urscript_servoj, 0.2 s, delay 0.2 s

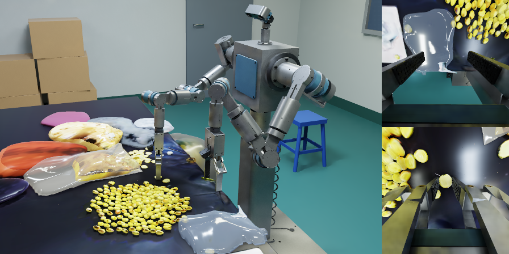R joints 156 -112 -105 -32 6 96 42, 512 -16 20, 6 5 -100, -25 -97 -6, 31. L joints -123 -79 109 -117 -31 140 -38, 417 403 160, 2 -1 -100, 3 -100 1, 93. Camera 940 1617 870, -32 -88 -34, -94 34 0
servoj([2.7278, -1.9517, -1.8278, -0.5561, 0.1079, 1.6671, 0.7252]) # right
rq_move(172) # right
servoj([-2.1420, -1.3847, 1.9025, -2.0395, -0.5404, 2.4484, -0.6552]) # left
rq_move(1) # left

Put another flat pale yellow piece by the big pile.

servoj([2.7312, -1.9438, -1.8482, -0.5524, 0.1292, 1.6654, 0.7298]) # right
rq_move(113) # right
servoj([-2.1357, -1.3781, 1.8960, -2.0453, -0.5427, 2.4489, -0.6502]) # left
